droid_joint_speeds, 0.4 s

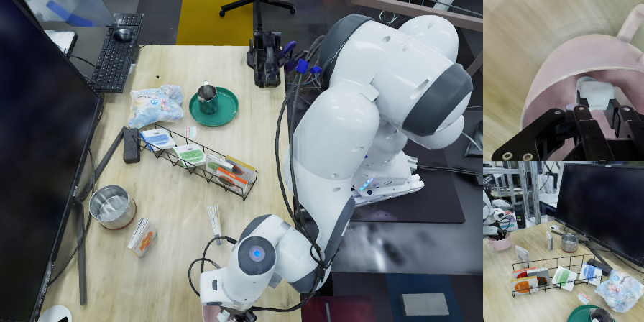R joints 41 27 4 -132 -10 174 2, 404 423 51, 17 18 -97, -77 63 -2, 23. Camera 367 506 972, 2 -50 -87, -100 -3 0

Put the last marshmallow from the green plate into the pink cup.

[0.00, 0.00, 0.00, 0.00, -0.01, 0.00, 0.00, 0.74]
